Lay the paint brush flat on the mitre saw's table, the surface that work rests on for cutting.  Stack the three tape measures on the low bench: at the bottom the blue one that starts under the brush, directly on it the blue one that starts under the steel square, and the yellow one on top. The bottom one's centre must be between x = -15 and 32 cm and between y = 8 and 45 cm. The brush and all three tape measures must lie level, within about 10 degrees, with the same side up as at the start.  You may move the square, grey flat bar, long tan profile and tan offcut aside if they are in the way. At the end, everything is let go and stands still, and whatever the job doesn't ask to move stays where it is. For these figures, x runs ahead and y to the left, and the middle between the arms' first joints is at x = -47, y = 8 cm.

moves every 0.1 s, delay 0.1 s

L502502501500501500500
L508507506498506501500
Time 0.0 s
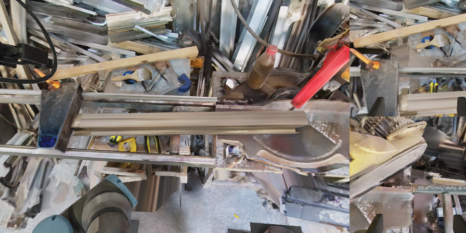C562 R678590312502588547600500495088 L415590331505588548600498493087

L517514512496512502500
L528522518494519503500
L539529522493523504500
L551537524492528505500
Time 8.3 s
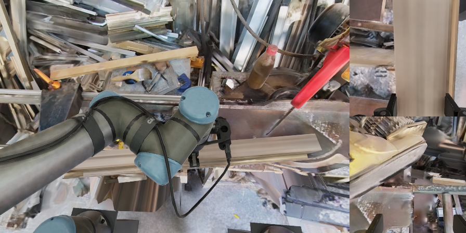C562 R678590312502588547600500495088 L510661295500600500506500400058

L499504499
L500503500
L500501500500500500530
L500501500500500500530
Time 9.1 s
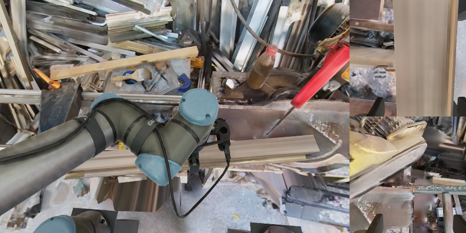C562 R678590312502588547600500495088 L510662295500600500506500400087

hold
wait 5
L500494500
L500488500
L500482500
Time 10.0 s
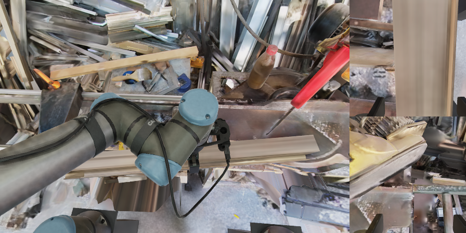C562 R678590312502588547600500495088 L510662295500600500506500400087

L500484501
L501484501
L501484501
L501482501
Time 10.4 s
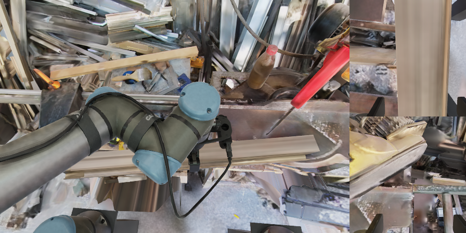C562 R678590312502588547600500495088 L510655295500600500506500400087

L500487500
L500493501
L500498501
hold
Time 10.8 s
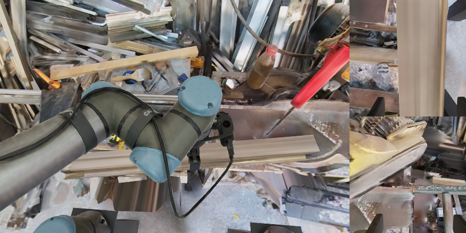C562 R678590312502588547600500495088 L510653295500600500506500400087

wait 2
L499498513
L494498548501498502500
L482499595501495504500
L462503636501492506500
L468504596500494504500
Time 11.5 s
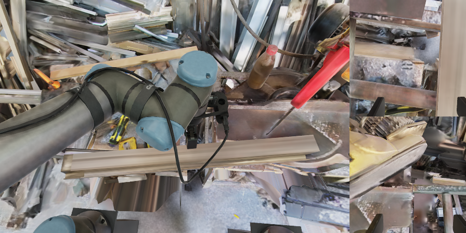C562 R678590312502588547600500495088 L505652324496600501511501401087

L452509603499494505500
L432516612498494506500
L438514600499494505500
L434518581498495504500
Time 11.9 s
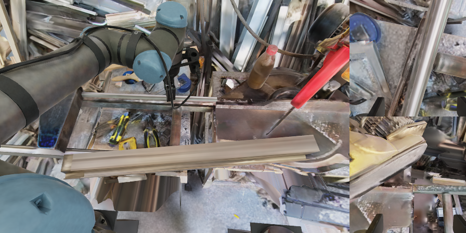C562 R678590312502588547600500495088 L487655358490600499518501402087

L435517568498496503500
L431518570498496503500
L468510529
L492503506
